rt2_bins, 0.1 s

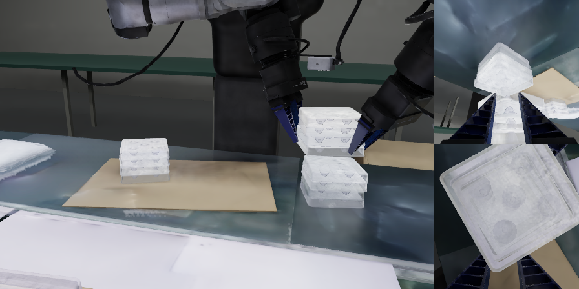R 233 131 115, 15 42 -89, 95 -32 0, 35. L 294 238 118, -29 -36 -89, 78 -62 0, 36. Camera 942 138 318, -92 -23 -31, -24 97 1

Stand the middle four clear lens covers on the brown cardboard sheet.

0 131 117 128 128 128 128 181 130 117 128 128 128 128 178
